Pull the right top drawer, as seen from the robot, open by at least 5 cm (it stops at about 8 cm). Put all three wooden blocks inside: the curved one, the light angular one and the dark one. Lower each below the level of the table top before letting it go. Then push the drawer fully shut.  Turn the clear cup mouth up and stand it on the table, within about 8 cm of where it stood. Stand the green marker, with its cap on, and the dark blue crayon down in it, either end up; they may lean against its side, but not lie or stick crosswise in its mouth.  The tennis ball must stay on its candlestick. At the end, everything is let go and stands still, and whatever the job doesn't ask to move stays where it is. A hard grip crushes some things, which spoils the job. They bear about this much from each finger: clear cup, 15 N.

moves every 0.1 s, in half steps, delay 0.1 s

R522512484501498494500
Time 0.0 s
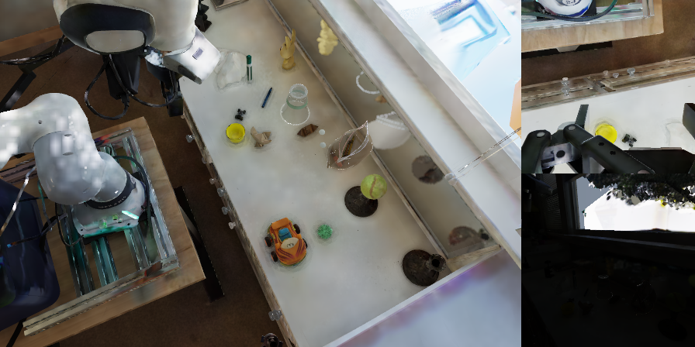C566 R450644361473595515472477593088e356582309

R544524464501498487500
R563536449503496482500
R556534452503496484500
R557538448503496484500
R562538446502496481500
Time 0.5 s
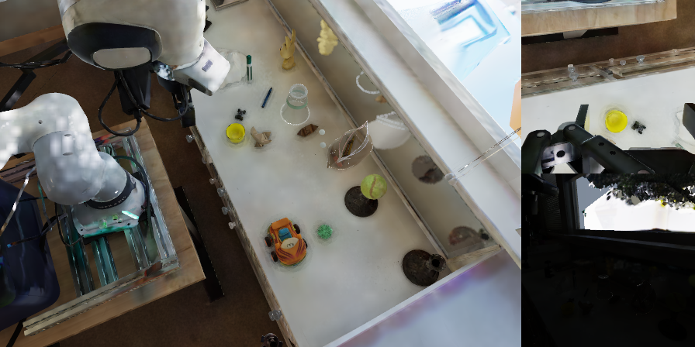C566 R459649354482597516469479593088e357582308

R570542439502496479500
R555536448503496484500
R555538448503496484500
R559540445502494481500
R566544437503494477500
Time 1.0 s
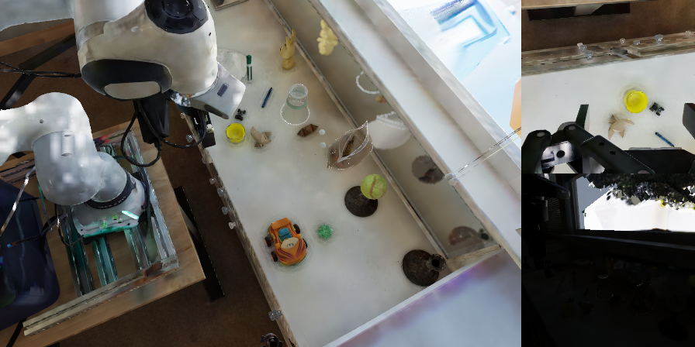C566 R470654346491598517465481592088e358581309

R551538448501496483500
R546542444501496483500
R547544437501496483500
R552552429502496481500
R537540444502496486500
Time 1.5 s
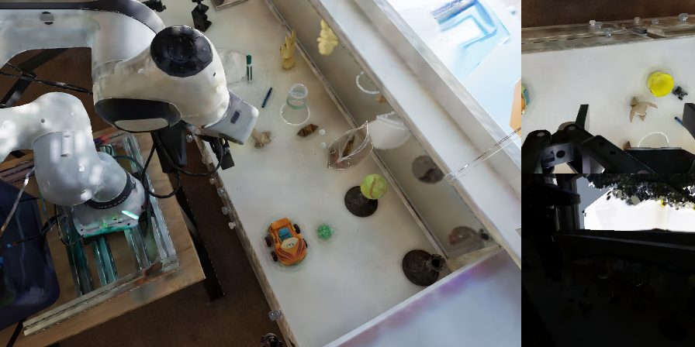C566 R480662336502598519462483591088e360580309

R532544442502496486500
R531548437500496485500
R534556427501496483500
R527564422503498484500
R520568419503498484500
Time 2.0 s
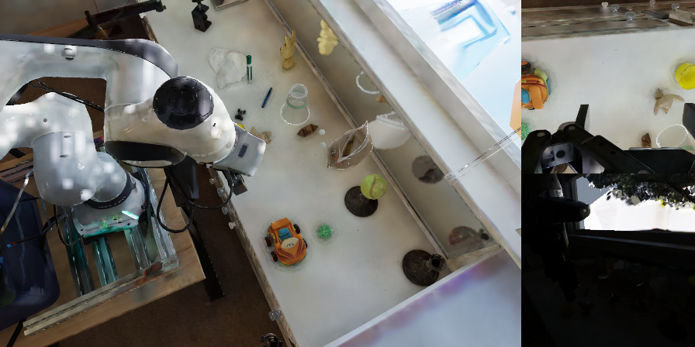C566 R487671325511597522460484590088e363578309

R516570418502498486500
R509552439500498489500
R505552439500498489500
R504554436500498489500
R501564426500498489500
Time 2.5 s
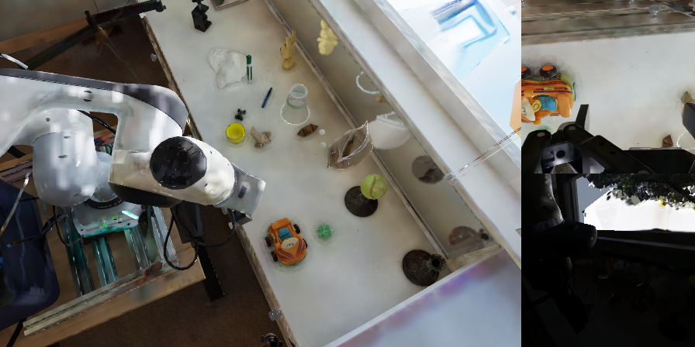C566 R489680315516596524459485590088e366577308

R496554437499498491500
R495556435499498491500
R497558431499498491500
R498564425500498489500
R498554440499498491500
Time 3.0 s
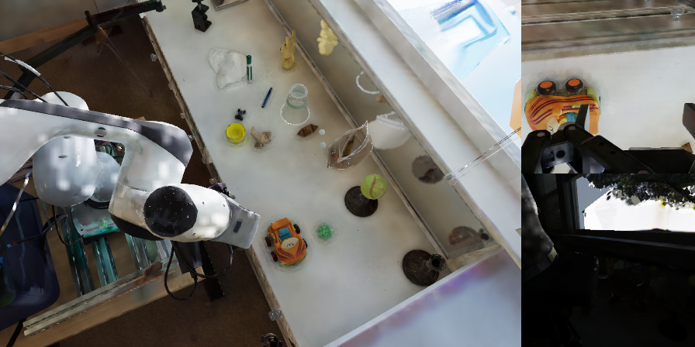C566 R488690302521594525459485590088e370576306

R500554444501498492500
R503556442502498490500
R506564435502498490500
R507550444503500493500
R509550439501500492500
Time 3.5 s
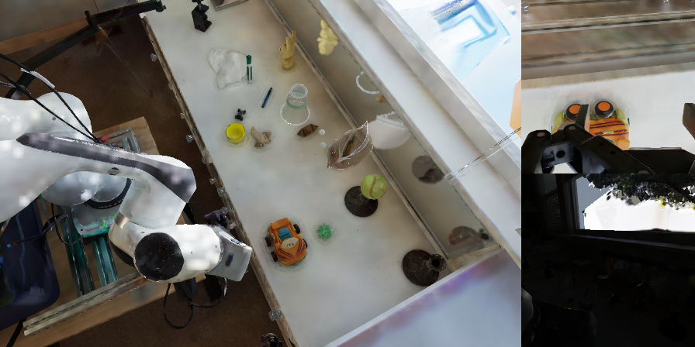C566 R487701292525593527459485590088e378575302

R514552432501498492500
R515558424500498489500
R514546436499498493500
R517546435499500493500
R520550433499500491500e540528439
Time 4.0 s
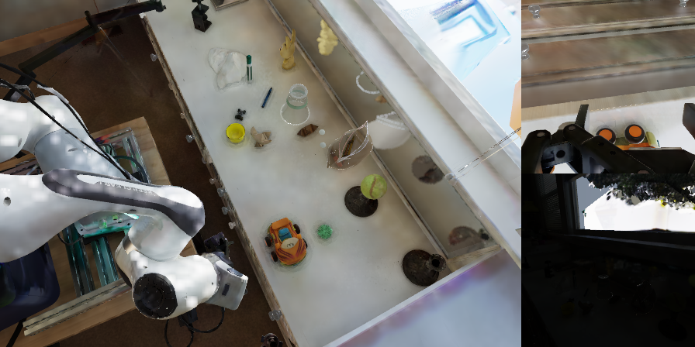C566 R488712280529591528459485590088e387577293

R524558425500500489500
R522544438500498489500
R528544440501498487490
R535548439502498486490
R538558432502498486492
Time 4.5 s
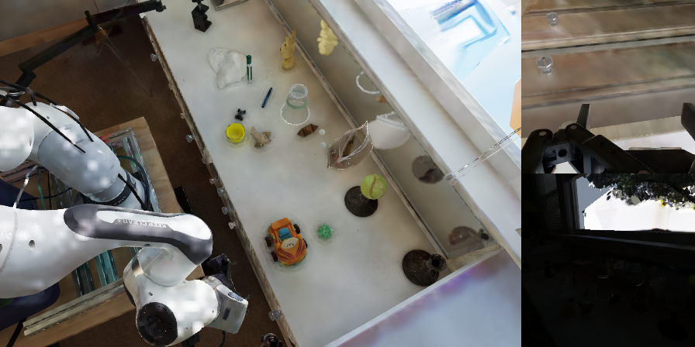C566 R489721270531591527459487590078e393581284

R535550445504498486500
R540554443504498486494
R542558438502498486494
R545564430500498485495
R541558439500498485500
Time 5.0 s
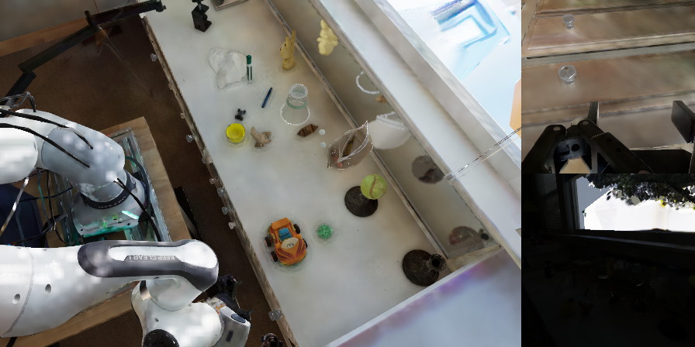C566 R492731261534590528459488590072e396590274

R539554445502498486494
R536548448499500487494
R533544449499500487495
R531538453498498488500
R529534458498498490500
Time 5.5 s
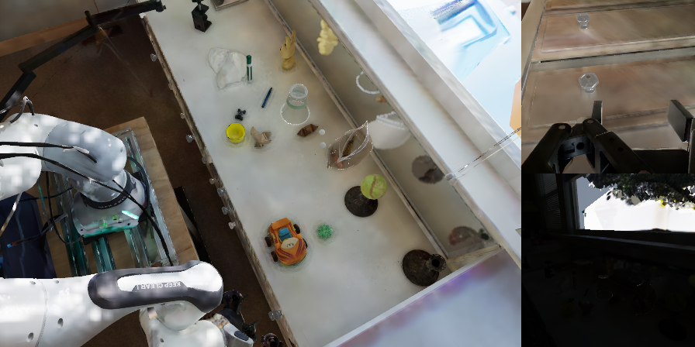C566 R495739254538588529459488590066e397599266

R527528462497498492500
R524526465497498492500
R523522466497498492500
R521522466497498492500
R519522467496498494500
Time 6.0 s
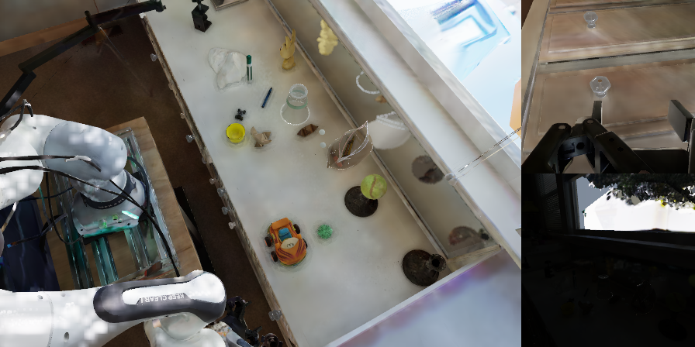C566 R497742251540587529459488590066e398604262

R517520470496498494500
R516516474496498494500
R514512478496498494500
R513508480495498496500
R511508479495498496500
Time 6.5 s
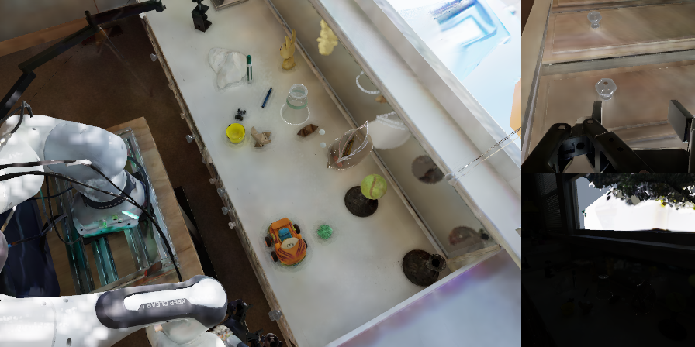C566 R498744250541586530459488590066e398606261

R511508479495498496500e496518489
R510506482495498496500
R509506489
R507504494
hold
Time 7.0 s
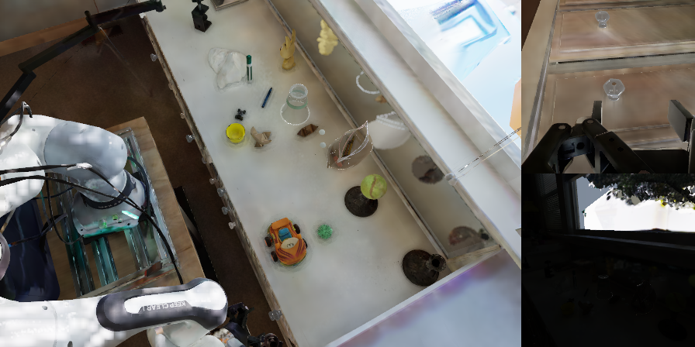C566 R499745247542586528458491590066e398607260

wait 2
R497496501
R497496501
R497496501
R497496501
R497496501
R497496501
R497496501
R515520506
R534544512
R549564517
R561582520
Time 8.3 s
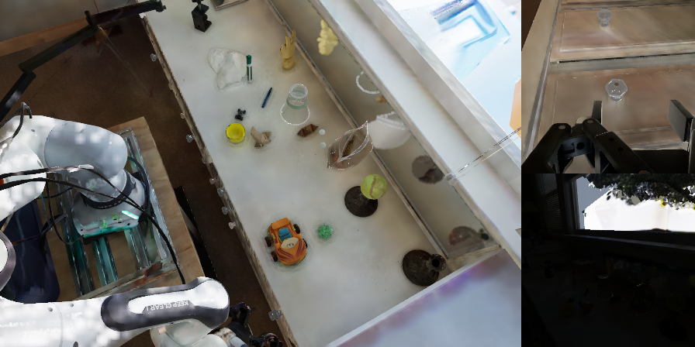C566 R503749249541587528457492590066e402611258

R568590519
R558582512
R549576508
R541572507
R532560503
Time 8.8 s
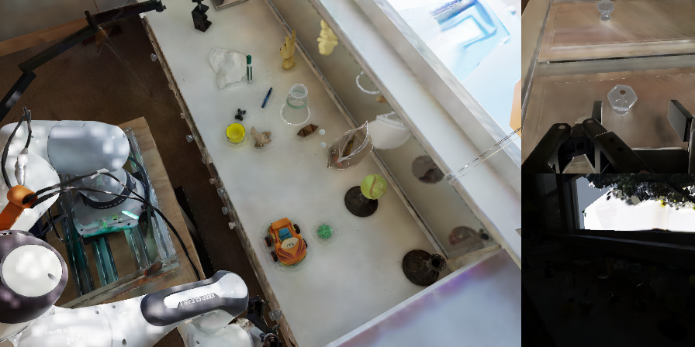C566 R511760253541587528456491590066e412619255

R528552501
R520536498
R513524495
R509514493501504498460
R506510492500502500460
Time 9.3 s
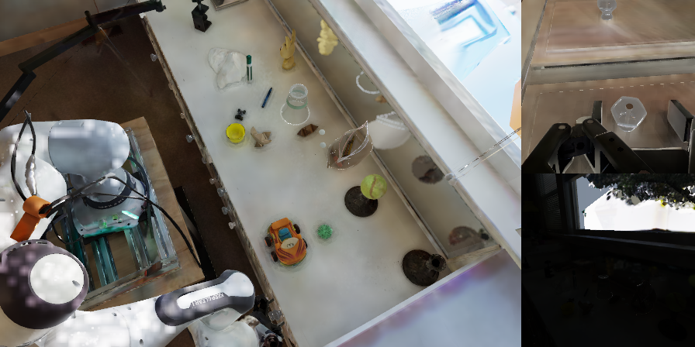C566 R513766254542586528457491590063e415625254

R505510493500502500460
R504510495500502500460
R503510497502502501460
R503510503502502501464
R501510507502500501467
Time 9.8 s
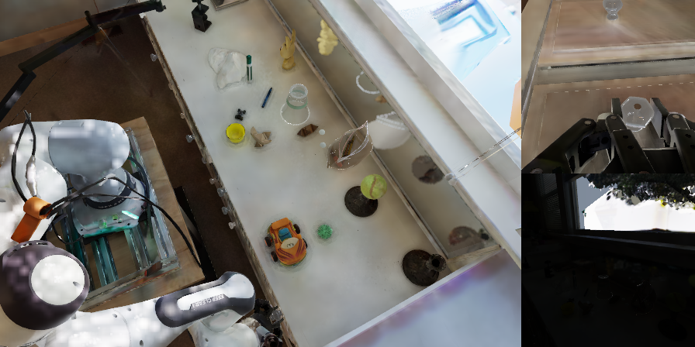C566 R514766252542586527457492590033e414625254

R502510505502500501467
R501510507502500501467
R501510507
R501510507
R502510505
R501510507
R475510493
R448510480
R422510469
R397510456
R377510447
R375510446
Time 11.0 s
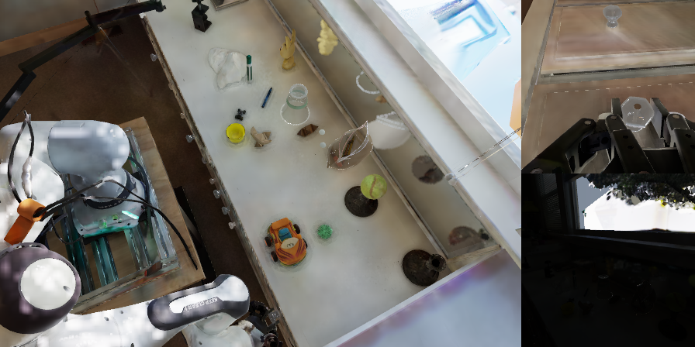C566 R506766248543586528458492590033e408625253

R388510452
R406510460
R433510473
R453510482
R465510489
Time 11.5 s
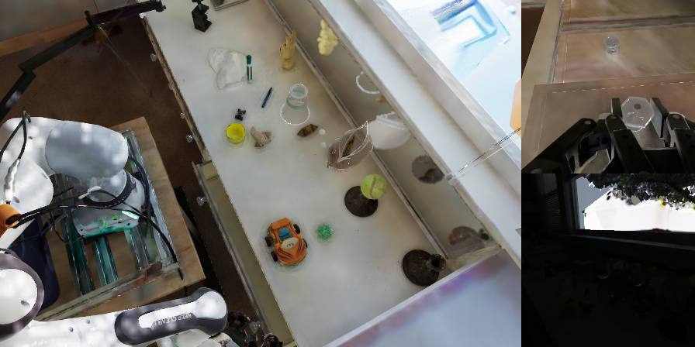C566 R496766244543586528458492590033e399625253

R469510491
R469510491501500503527
R469510491501500503527
R469510491501500503527
R477504492501498503520
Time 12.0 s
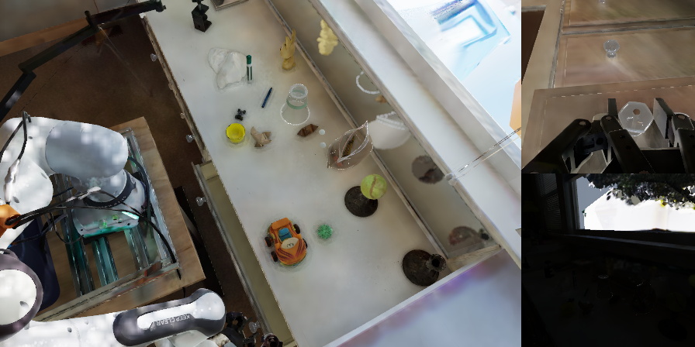C566 R493768243542586528459491591049e399625253

R493494497501498498511
R502488501e487500501
R503488503
R505488504
R503492503
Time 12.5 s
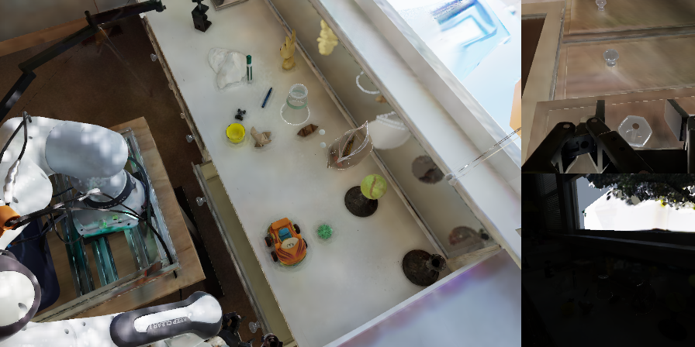C566 R492767242542586528459491591060e398625253

R500496504
R500498504
R500500504
R500500504
R485458494
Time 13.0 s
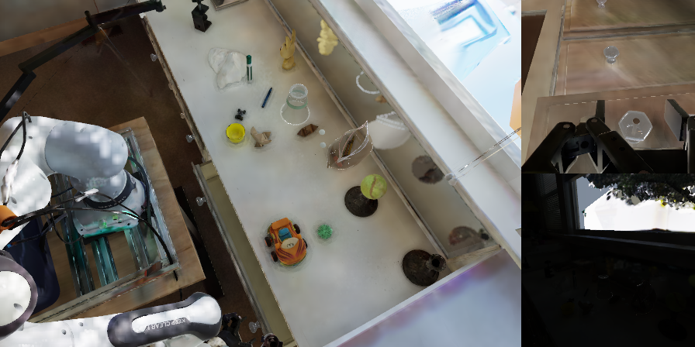C566 R493767242542586528458491590060e396624253

R472416484
R470420483
R468440488
R474470500497498507500
R485488509498498506500
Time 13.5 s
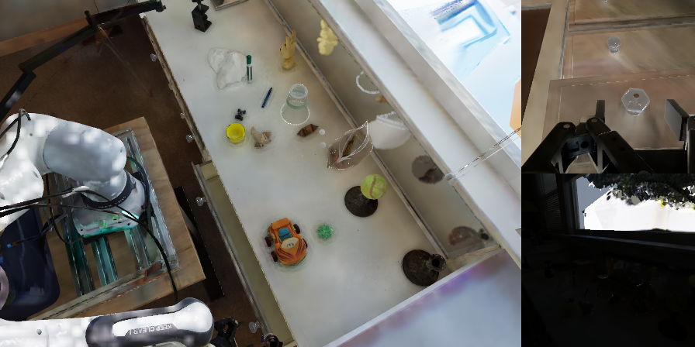C566 R490756239544585528458492590060e391619255

R494496508
hold
R500502496
R502502494
R502504494
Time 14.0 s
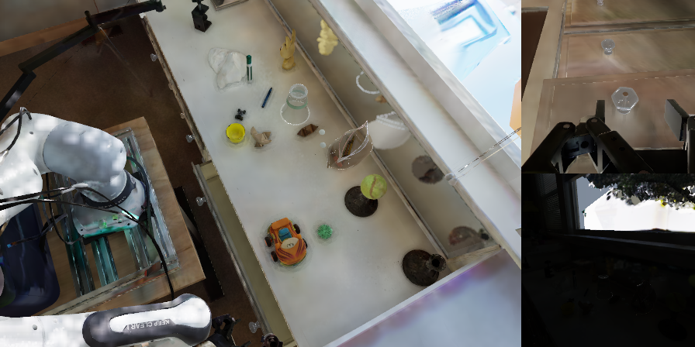C566 R489756241543586528457492590060e391617256

R501504494
R501504494
R501504494
R502504494
R503502493
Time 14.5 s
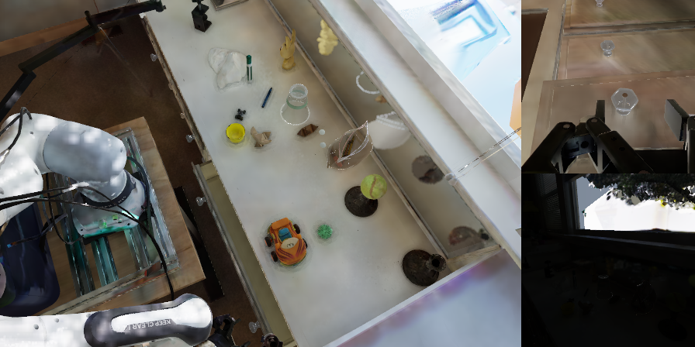C566 R489756241542586528458491590060e392616256

R504502495
R504500495
R503502497
hold
hold
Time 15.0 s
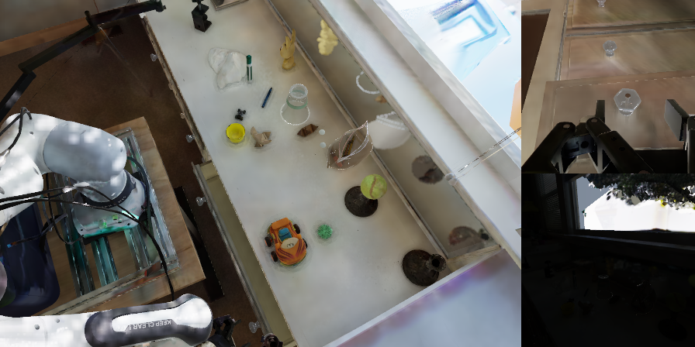C566 R489756240542586528458492590060e392615257

hold
R499464532499498506500
R497426562500498511500
R491390592499496517500
R481366609497496523500
R464358618495496526500
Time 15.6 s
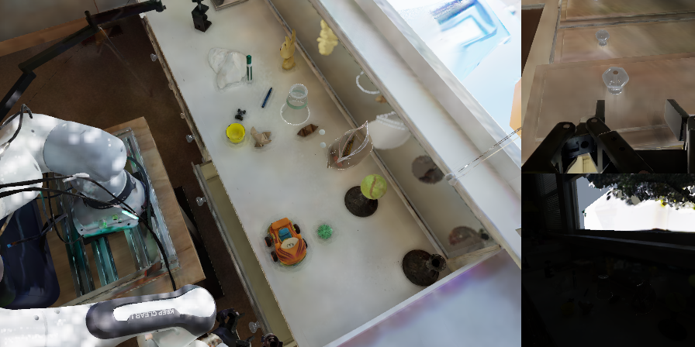C566 R493745248540587528458490590060e394607261

R452398590497496523500
R439406591496496524500
R442406595497496523500
R449394609498496521500
R452390616495496522500
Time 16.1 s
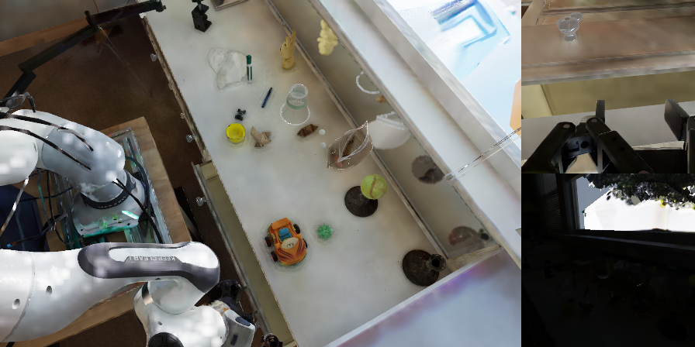C566 R494720266533591526458489590060e394584282

R448396619495498522500
R448404621492498523500e433436635
R451406623493498521500e410462612
R459398624495500517500e388484589
R467390623494500513500e371504571
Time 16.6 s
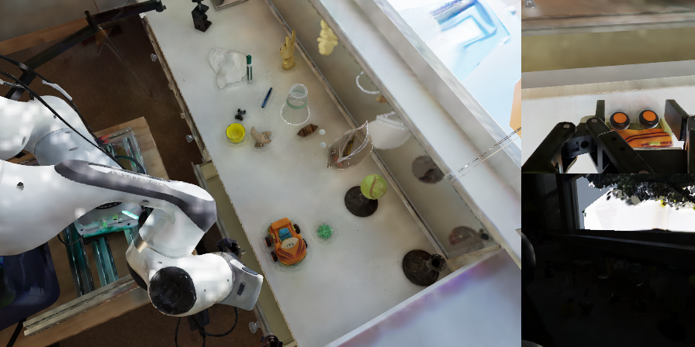C566 R493700287523595522458490590060e385574301

R472382621496500509500
R472380616498498506500
R468384615498498506500
R466390614495500507500
R463414602493500506505
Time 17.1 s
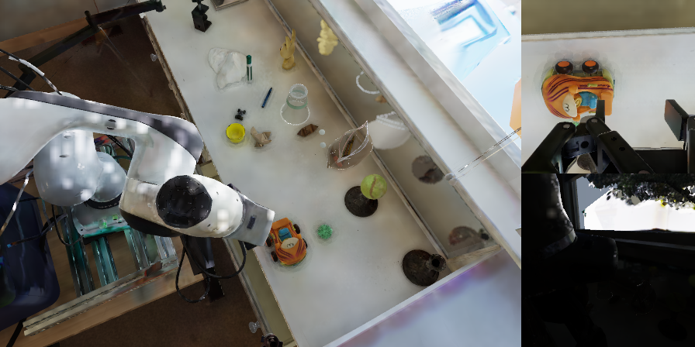C566 R496677310522596520457491590061e371575308

R464436589493500506505
R464454578492500508500
R465476555494500508500
R469482561497500507505
R472484571497500507505
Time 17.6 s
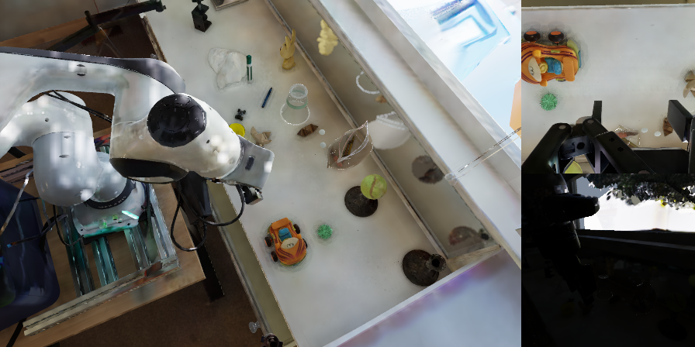C566 R496667322523596517457494590066e364577309

R472480584497500507500
R472486571496500509500
R473484569494500508506
R474482570494502508506
R477478577494502508505
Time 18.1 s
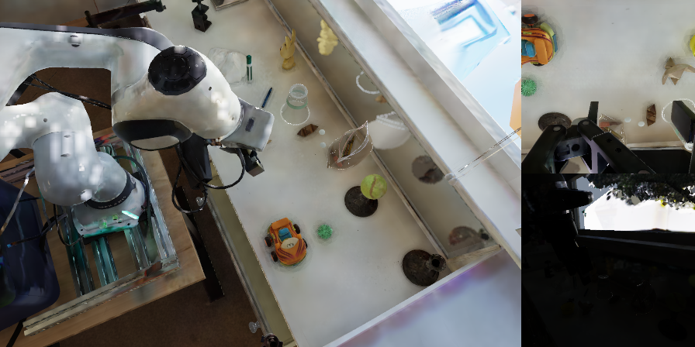C566 R496661339523596516457496590077e364577310

R477484564494502508500
R478484562494500508506
R479484565494502508506
R481484570492502508505
R482490557492502509500
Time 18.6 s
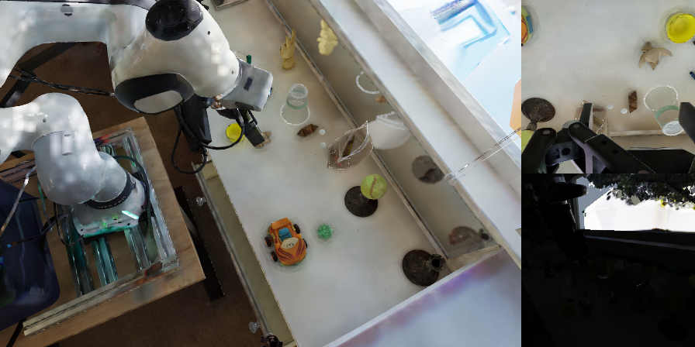C566 R496655352525596515457497590083e365577310

R483496549491502511506
R485500539491502511506
R487502536493502512505
R485504529493502512500
R486506522493502510500
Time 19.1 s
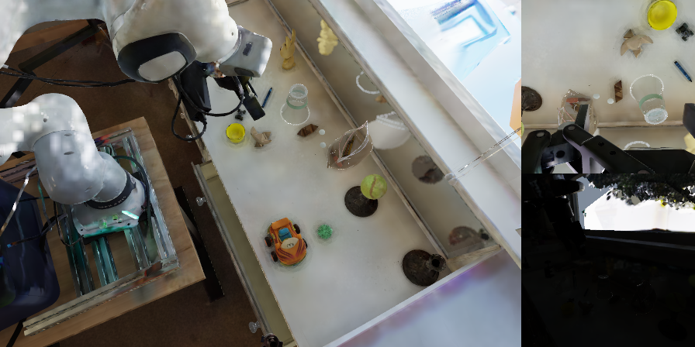C566 R496651363525596514457498590089e367575311

R485508515492502509500
R483510510492502509500
R483512508493502510500
R482512507493502512500
R482514507493502512500
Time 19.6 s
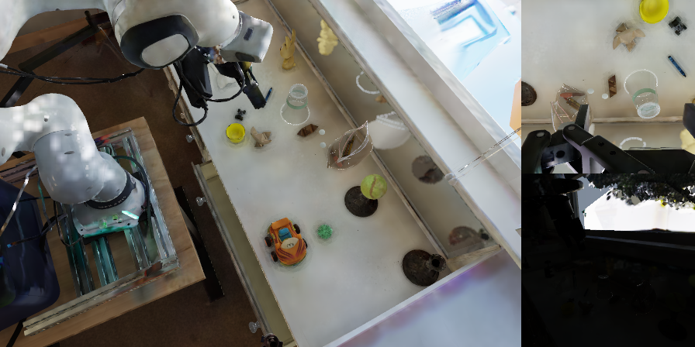C566 R497649367526596513457499590089e369574312

R483514504493502512500
R483516499493502510500
R483518495493502510500
R482520490493502510500
R481520489493502510500
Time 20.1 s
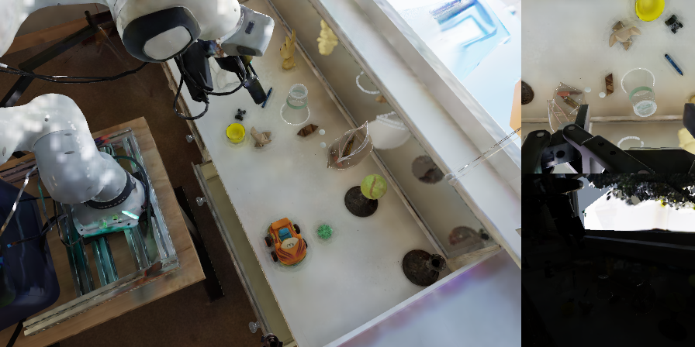C566 R497648369525596513457499590089e370574313

R481520489493502510500
R481520489493502510500
R484516491494502508500
R492512492496502505500
R497506492
R501502492
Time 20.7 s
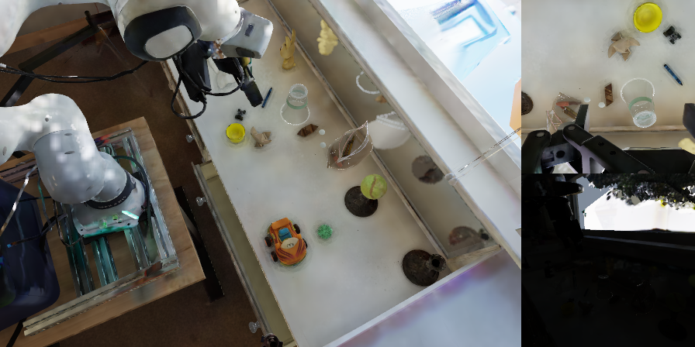C566 R494651368521597510457500590089e371573313

R501500494
R502498496
hold
hold
hold
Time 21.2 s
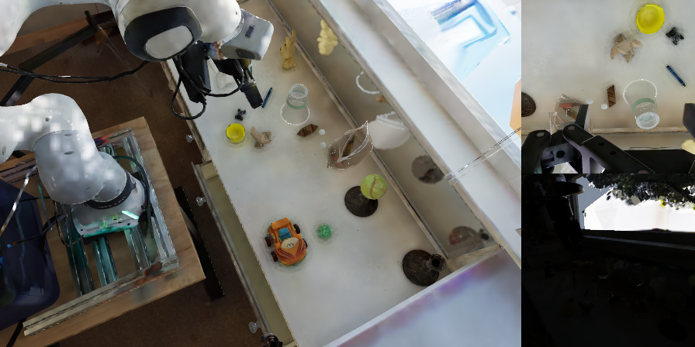C566 R495651368521597510458500591089e372573315

R502506501499498502500e507496503
R510522507496494505500e527488514
R520550515489486510500e559474530
R531582524484478517500e598464551
R543614532479470524500e636458569
R551640539476464526500e666460585
R553660543477462529500e685472595
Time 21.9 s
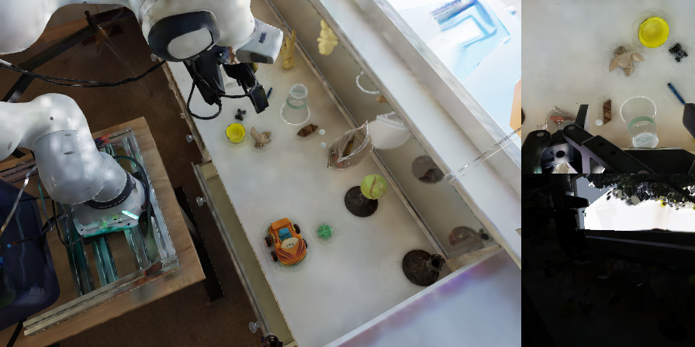C566 R496664371510600502448503585089e384569322

R551670544477460529500e692488600
R541670542478460530500e685504597
R532658536482462527500e666518589
R527632529487468520500e636524574
R524594521493474512500e595522552
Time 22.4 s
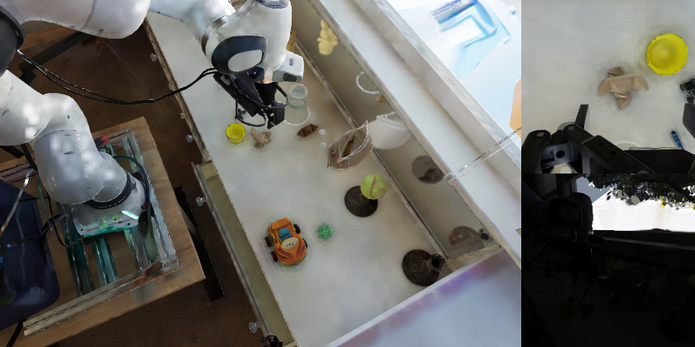C566 R500694377489599490432500573089e411568336

R521552511496482505500e555516530
R518520508498488499500
R515502505500490496500
R512496503500492496500
R508496501500492496500
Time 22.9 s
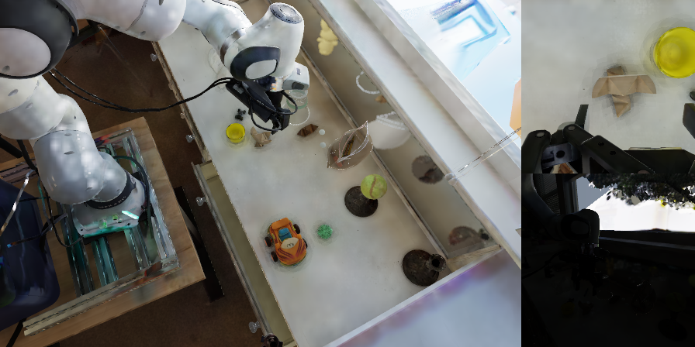C566 R502701378486598488428498570089e421570341

R504498500500494496500
R504500500498494495500
R503500497500496496500
hold
hold
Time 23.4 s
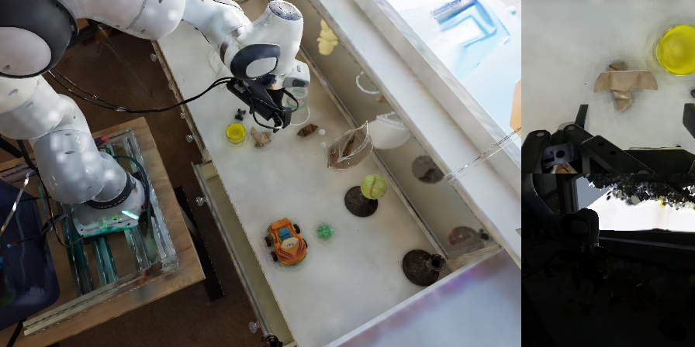C566 R503700379488598487426500567089e421570341

R497502497
R494502498
R494502499
R494500498
R496498498
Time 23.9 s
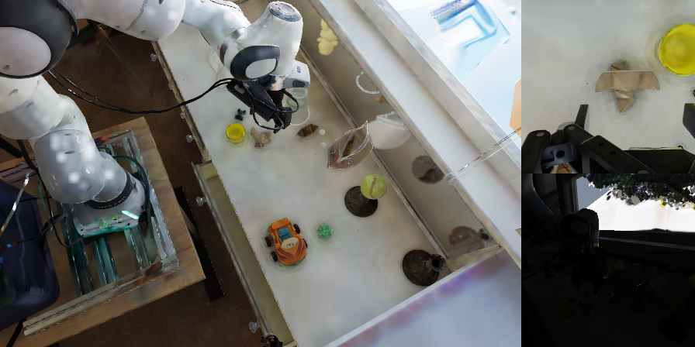C566 R502701378488598487426500567089e421570341

R498496499
R498496499
hold
hold
hold
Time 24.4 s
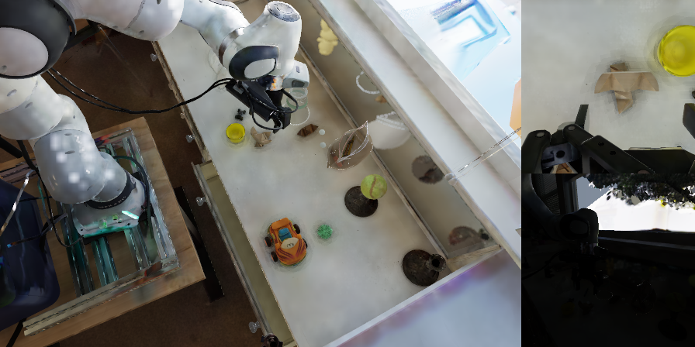C566 R502701378488599488426500567089e421570341

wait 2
R498530495500498500500
R495560491500496500500
R493586486
R497578488497496501500
R502564490
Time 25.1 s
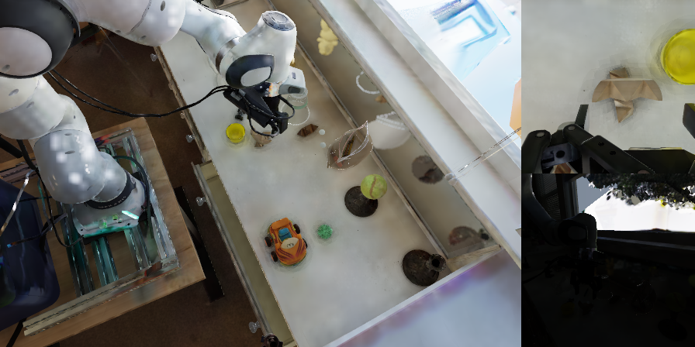C566 R500708377489599488425500566089e422570342

R507546494
R509528499
R509518499
R509512499
R509510499
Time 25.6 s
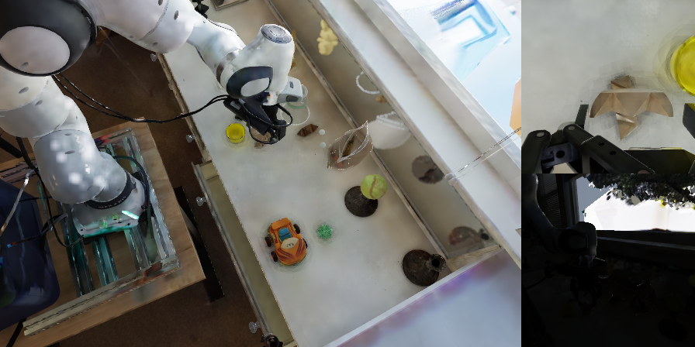C566 R500713376489599487425500566089e426572343

R509510499
R507510499
R507508499499500502460
R506504501499500502460
R508500501500500500460
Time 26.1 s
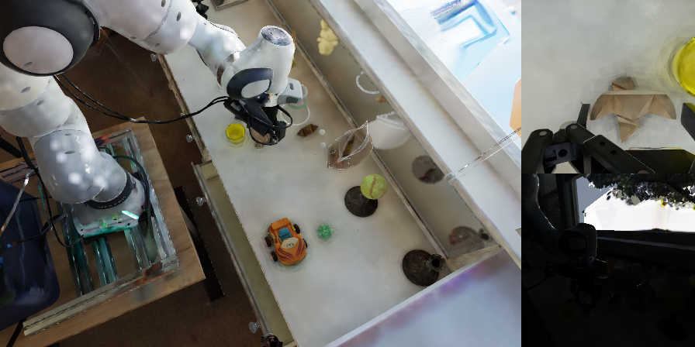C566 R500714376489598487424500566077e426572344

R508498501500500500460
R503500499500500500460
R500500500499500502460
R500498500500500500460
hold
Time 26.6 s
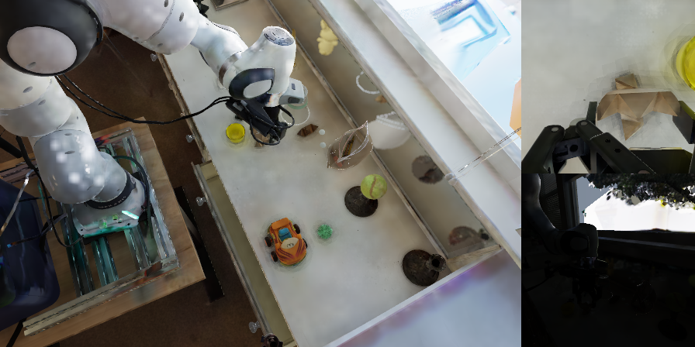C566 R501714376489599487425501566074e426572343

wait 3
R503450508
R507402514
R506406511
R499426508
R488458502
R485484500
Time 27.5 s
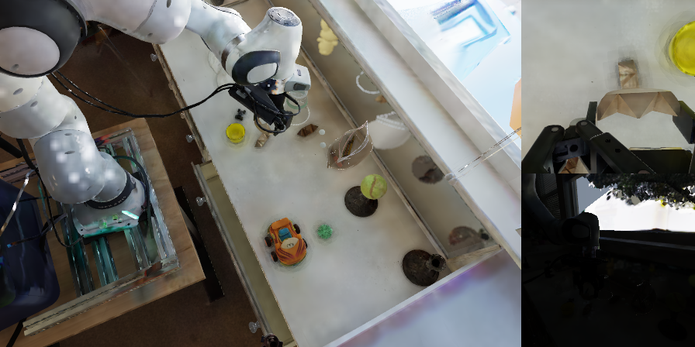C566 R504703378490599487424502566074e423571342

R485494500
R485496500
R487494501
R488494502
R491494501
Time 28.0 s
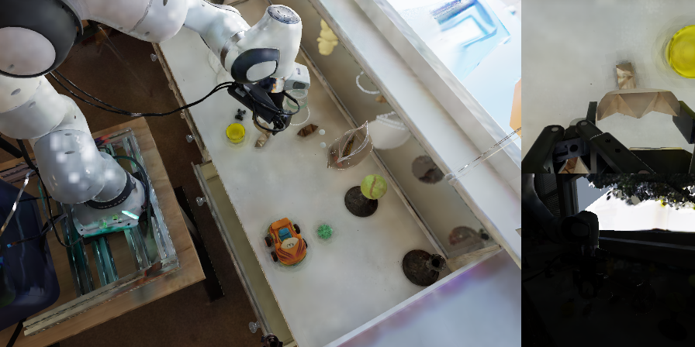C566 R503703377489598486424501565074e422570342

R493496501
R493498501
R496500500
hold
hold
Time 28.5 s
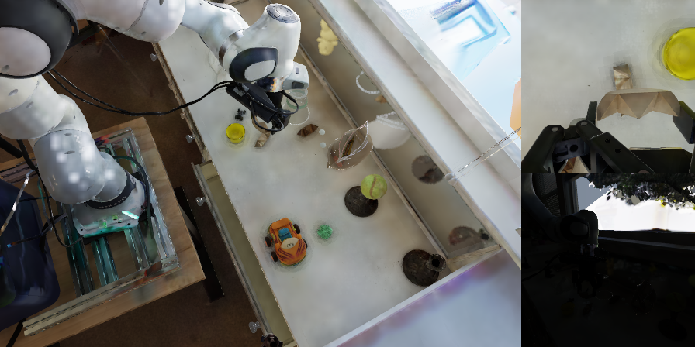C566 R502702377489598487425500566074e421570341

hold
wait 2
R494476463508504497490
R489452425514510493490
R484442401517514490490
R481440392519516486490
